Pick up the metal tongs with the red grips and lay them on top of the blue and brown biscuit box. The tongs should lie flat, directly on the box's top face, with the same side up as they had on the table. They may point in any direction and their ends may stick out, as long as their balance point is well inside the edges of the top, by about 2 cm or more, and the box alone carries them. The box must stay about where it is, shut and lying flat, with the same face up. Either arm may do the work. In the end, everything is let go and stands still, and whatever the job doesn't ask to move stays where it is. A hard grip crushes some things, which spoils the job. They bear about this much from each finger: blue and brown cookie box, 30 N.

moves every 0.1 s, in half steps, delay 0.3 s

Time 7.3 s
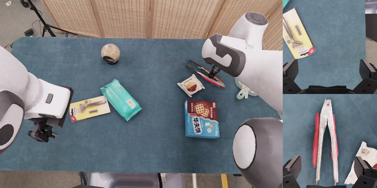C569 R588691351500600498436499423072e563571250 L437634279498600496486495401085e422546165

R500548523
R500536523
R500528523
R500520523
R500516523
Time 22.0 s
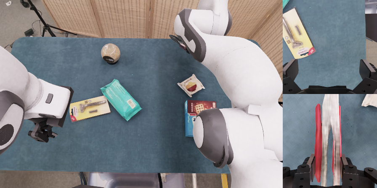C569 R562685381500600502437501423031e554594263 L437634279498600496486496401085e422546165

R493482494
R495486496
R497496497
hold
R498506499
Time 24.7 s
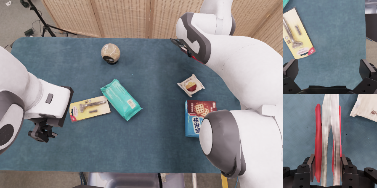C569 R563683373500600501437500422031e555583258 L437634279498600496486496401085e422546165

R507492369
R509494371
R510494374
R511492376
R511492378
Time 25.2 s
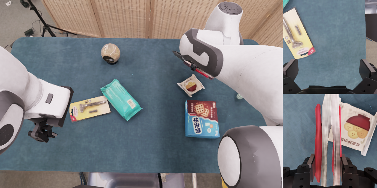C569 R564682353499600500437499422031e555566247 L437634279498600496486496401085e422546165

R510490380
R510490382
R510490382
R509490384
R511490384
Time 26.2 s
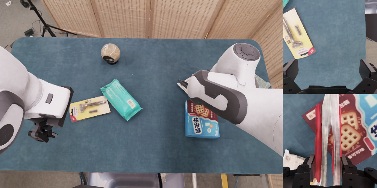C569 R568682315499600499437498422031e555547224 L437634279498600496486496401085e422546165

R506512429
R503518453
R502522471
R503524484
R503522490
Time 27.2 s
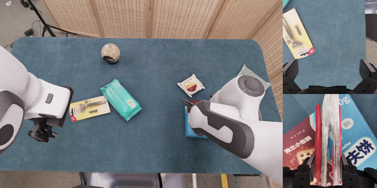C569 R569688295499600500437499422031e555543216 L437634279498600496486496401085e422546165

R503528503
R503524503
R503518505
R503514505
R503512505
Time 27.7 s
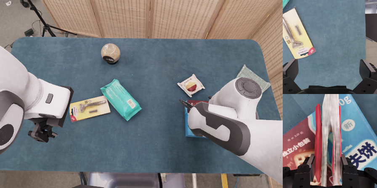C569 R570691295499600500437499422031e555544218 L437634279498600496486496401085e422546165

R503512505
R503512505
R503510505
R503506505
R503504505
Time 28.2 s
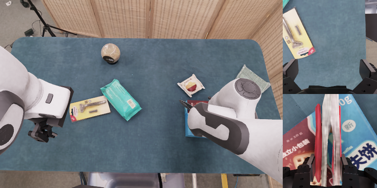C569 R570692295499600500437499422031e555545219 L437634279498600496486496401085e422546165

R503504505
R503504505
R503504505500500500540
R503504505500500500540
R503504505500500500540
R501504504500500500533
R499500502500500500522
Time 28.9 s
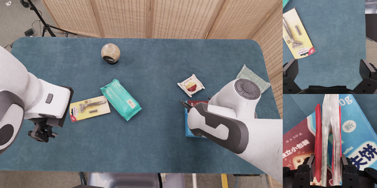C569 R570693295499600500437499422035e556545219 L437634279498600496486496401085e422546165

R498496499500500500511
R496494499
R497494497
R497494497
R497494497
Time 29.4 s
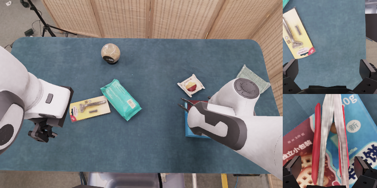C569 R570694296499600500437499422072e556545220 L437634279498600496486496401085e422546165

R497494497
R497494497
R497494497
R497470497
R497446497
R497406495
R498372493
R498358491
R501360490
R504402487
R506448485
R508486486495502494500
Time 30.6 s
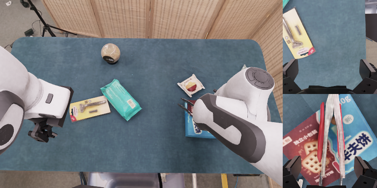C569 R569677297498600500437499422072e555541209 L437634279498600496486496401085e422546165

R510506486495502494500
R510512486493502494500
R510510486495502494500
R509510490495502494500
R506506495
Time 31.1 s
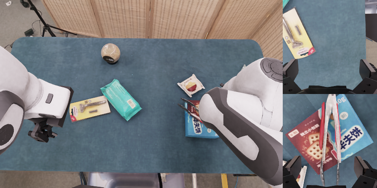C569 R569667297497600502438500422072e554539199 L437634279498600496486496401085e422546165

R501504498
hold
hold
hold
hold
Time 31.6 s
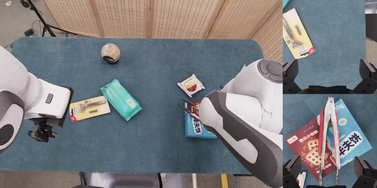C569 R570668295500600500437500422072e554539199 L437634279498600496486496401085e422546165

hold
hold
hold
hold
hold
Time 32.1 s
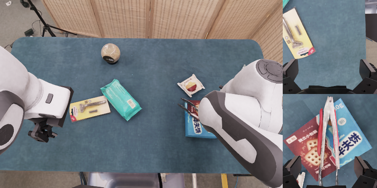C569 R570668295500600500437499422072e554539199 L437634279498600496486496401085e422546165

hold
hold
hold
hold
hold
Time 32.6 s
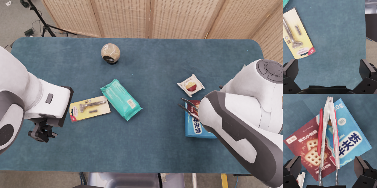C569 R570668295500600500437499422072e554539199 L437634279498600496486496401085e422546165

hold
hold
hold
hold
hold
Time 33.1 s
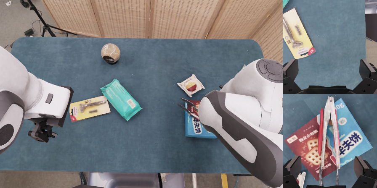C569 R570668295500600500437500422072e554539199 L437634279498600496486496401085e422546165

done
